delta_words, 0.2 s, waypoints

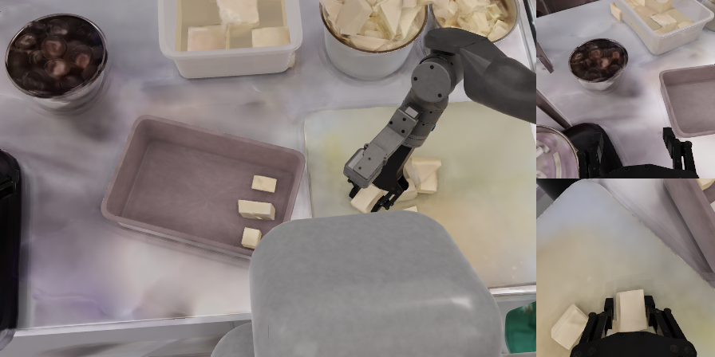R 160 1008 405, -32 87 -38, -76 1 65, 37. L -380 818 372, 27 57 77, 95 -1 -32, 72. Camera 1051, 0 92 40, 100 0 0

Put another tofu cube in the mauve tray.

R right 0 close 5
